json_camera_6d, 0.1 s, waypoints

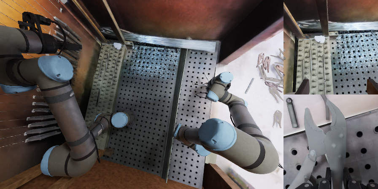R 599 -68 939, 27 14 95, -43 90 -1, 21. L -348 -251 535, 25 -36 90, 96 24 -17, 87. Camera 1165, -14 -11 -98
{"right": {"position": [0.599, -0.068, 0.939], "rotation": [0.864, 0.402, -0.303, -0.425, 0.905, -0.013], "gripper": 0.021}, "left": {"position": [-0.348, -0.251, 0.535], "rotation": [0.149, -0.901, -0.407, 0.956, 0.237, -0.173], "gripper": 0.087}}

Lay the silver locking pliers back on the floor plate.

{"right": {"position": [0.552, -0.085, 0.953], "rotation": [0.852, 0.418, -0.315, -0.443, 0.897, -0.009], "gripper": 0.000}, "left": {"position": [-0.348, -0.251, 0.535], "rotation": [0.149, -0.901, -0.407, 0.956, 0.237, -0.173], "gripper": 0.087}}
